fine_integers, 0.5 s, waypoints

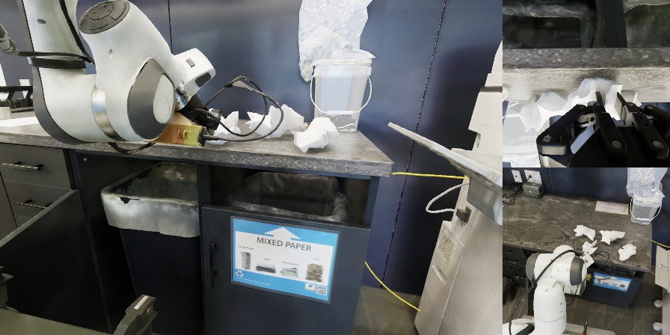R 621 5 48, 84 -2 -54, 3 100 1, 24. Camera 35 -250 151, 93 21 -31, 23 -97 2
62090,538,4779,357,21438,-38,2388

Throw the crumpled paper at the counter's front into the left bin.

59022,540,8939,301,21461,-55,44
